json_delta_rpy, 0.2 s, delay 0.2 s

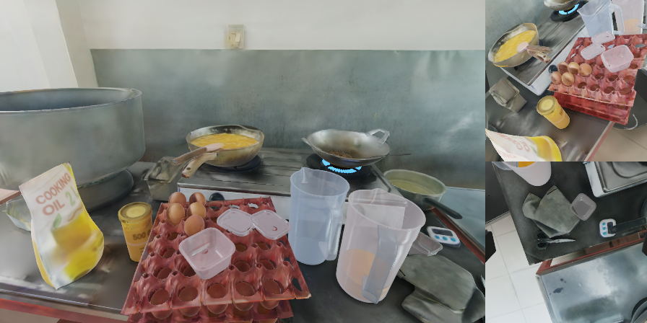R 520 -527 518, 14 26 -95, 90 -44 1, 82. L 311 327 453, 65 -65 -38, -76 -52 -39, 82. Base. Head 0 24. Camera 132 -2 484, 91 0 -41, 0 -100 2

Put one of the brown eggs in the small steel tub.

{"base": {"forward": 10.1, "left": 0.5, "turn_left": 0.3}}
